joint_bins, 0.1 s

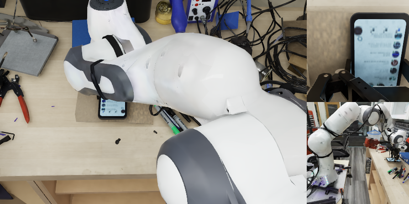R joints 12 49 12 -83 -11 130 27, 661 264 20, -3 0 -100, 1 100 0, 79. Camera 143 215 847, 52 -7 -85, -3 -100 6

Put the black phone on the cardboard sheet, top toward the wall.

128 129 128 129 128 128 128 113
